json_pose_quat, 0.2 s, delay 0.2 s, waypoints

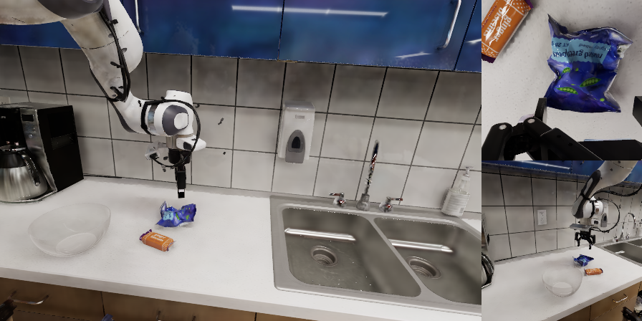R 667 -96 122, -1 0 -100, 92 39 0, 87. Camera -72 -358 499, 95 7 -31, 9 -99 6
{"arm": {"position": [0.667, -0.096, 0.122], "rotation": [0.003, -0.554, -0.833, 0.001], "gripper": 0.087}}

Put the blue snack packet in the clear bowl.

{"arm": {"position": [0.657, -0.096, 0.081], "rotation": [0.001, -0.553, -0.833, 0.001], "gripper": 0.041}}
